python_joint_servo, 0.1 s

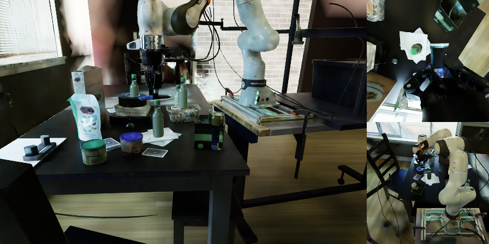R joints 10 23 15 -112 -5 134 15, 564 265 212, 0 5 -100, -23 97 5, 38. Camera 649 1162 402, -21 -93 -32, -98 22 0
arm.servo_j([0.176, 0.394, 0.263, -1.948, -0.084, 2.343, 0.268])
arm.gripper.move(0.038)

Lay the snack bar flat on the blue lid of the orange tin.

arm.servo_j([0.227, 0.545, 0.219, -1.737, -0.148, 2.263, 0.334])
arm.gripper.move(0.000)
